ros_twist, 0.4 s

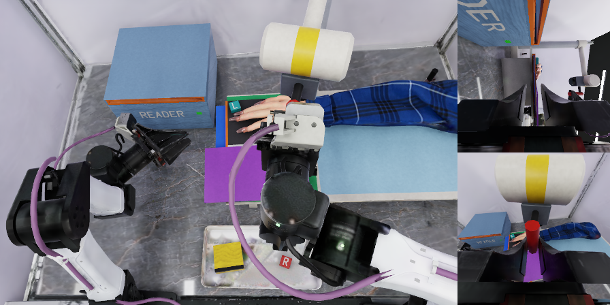R 276 -35 373, 100 -9 0, -9 -100 0, 21. L 370 204 138, 71 -70 0, -1 0 100, 31. Camera -4 4 835, 43 11 -89, 6 -99 -10

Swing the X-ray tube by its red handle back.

right_twist: {linear: {x: -0.006, y: -0.131, z: 0.000}, angular: {x: -0.01, y: -0.01, z: 0.37}}
right_gripper: {position: 0.018}
left_twist: {linear: {x: 0.000, y: 0.000, z: 0.000}, angular: {x: 0.00, y: 0.00, z: 0.00}}
left_gripper: {position: 0.032}
